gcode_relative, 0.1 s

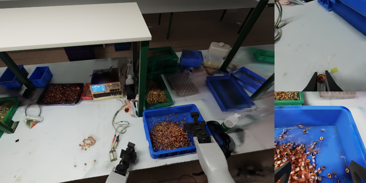R 597 -299 155, 78 -8 -62, 1 -99 14, 89. L 481 95 22, 81 -28 -52, -36 -93 -6, 11. Base. Camera 158 61 976, 66 0 -75, 0 -100 0

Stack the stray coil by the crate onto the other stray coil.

T2 G91 G1 X0.0 Y0.0 Z0.0 A0.0 B0.0 C0.0 S33.9
